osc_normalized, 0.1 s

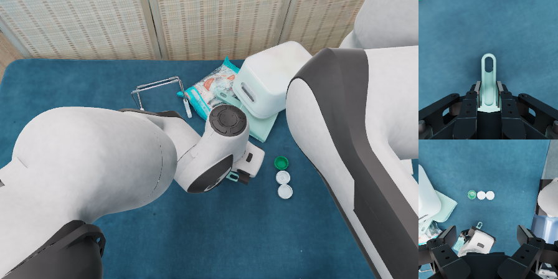R 323 -244 368, -5 0 -100, -100 -3 5, 85. L 361 -84 42, -1 0 -100, -87 48 1, 20. Camera 134 -41 858, 37 -1 -93, -7 -100 -1

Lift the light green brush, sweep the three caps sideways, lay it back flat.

[0.000, 0.000, 0.000, 0.000, 0.000, 0.000, -1.00, -0.001, -0.001, -0.012, 0.000, 0.000, 0.000, 0.99]
